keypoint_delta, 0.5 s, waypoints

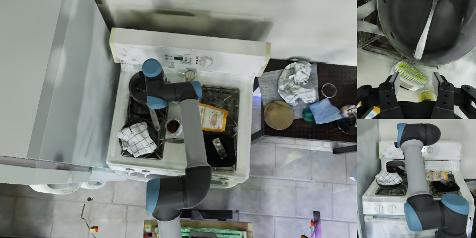R -77 1276 444, 10 99 7, -19 -5 98, 47. Camera 1597, 0 98 21, 100 0 0

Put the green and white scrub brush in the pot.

R530527473536500528480490534
